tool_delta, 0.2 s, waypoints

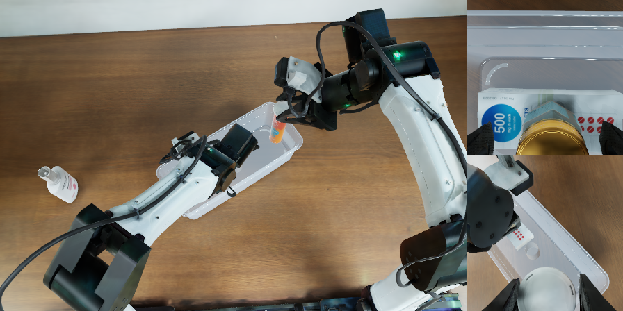R 92 633 332, -70 71 8, 11 0 99, 36. L -74 829 261, -23 93 28, 82 3 57, 69. Camera 893, 0 93 36, 100 0 0

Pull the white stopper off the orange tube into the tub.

R500500500500500500464 L503502492498500499501
